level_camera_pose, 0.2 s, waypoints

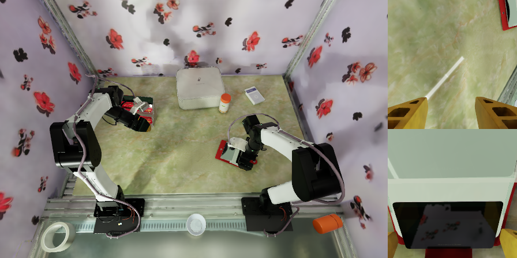R 243 827 331, -4 100 0, 38 2 92, 92. L -210 720 422, 65 75 -5, 62 -58 -53, 41. Camera 851, 0 86 50, 100 0 0
R561707333496600500538502592092 L447680355565575495562442447041

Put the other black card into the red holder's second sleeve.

R563703332473596510538501592093 L447680355565576495562442447040
